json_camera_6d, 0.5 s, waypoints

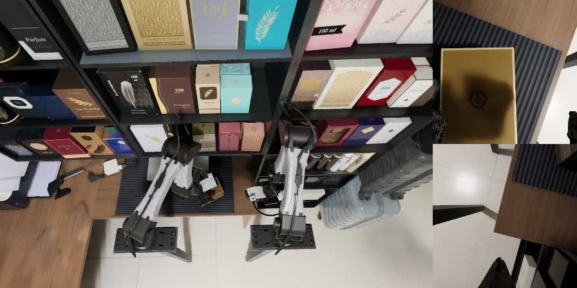R 196 255 1126, -31 54 79, -26 -84 48, 0. L -39 235 1215, 51 25 82, 37 79 -48, 93. Camera 1339, -2 -47 -88
{"right": {"position": [0.196, 0.255, 1.126], "rotation": [-0.917, 0.057, -0.396, -0.257, -0.841, 0.475], "gripper": 0.000}, "left": {"position": [-0.039, 0.235, 1.215], "rotation": [0.772, -0.553, -0.313, 0.375, 0.794, -0.479], "gripper": 0.093}}

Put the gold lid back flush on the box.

{"right": {"position": [0.196, 0.256, 1.126], "rotation": [-0.920, 0.054, -0.389, -0.250, -0.843, 0.476], "gripper": 0.000}, "left": {"position": [-0.039, 0.230, 1.214], "rotation": [0.767, -0.558, -0.317, 0.383, 0.794, -0.472], "gripper": 0.094}}
